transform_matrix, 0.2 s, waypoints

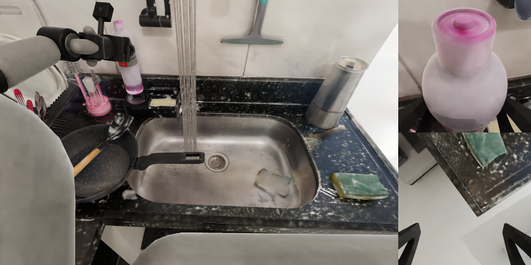R 232 -464 360, 14 15 -98, 80 -61 2, 89. L 696 306 414, 89 -20 -41, -22 -98 0, 61. Base. Camera 65 60 682, 70 0 -72, 1 -100 1
right matrix: 0.590 0.796 0.137 0.232 0.782 -0.605 0.148 -0.464 0.200 0.020 -0.980 0.360; gripper: 0.089
left matrix: 0.404 -0.218 0.888 0.696 -0.093 -0.976 -0.197 0.306 0.910 -0.003 -0.415 0.414; gripper: 0.061
base: 0.000 0.000 0.000

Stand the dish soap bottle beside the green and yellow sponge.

right matrix: 0.589 0.797 0.133 0.231 0.783 -0.604 0.151 -0.462 0.201 0.015 -0.979 0.361; gripper: 0.090
left matrix: 0.402 -0.217 0.889 0.696 -0.091 -0.976 -0.197 0.306 0.911 -0.002 -0.413 0.415; gripper: 0.050
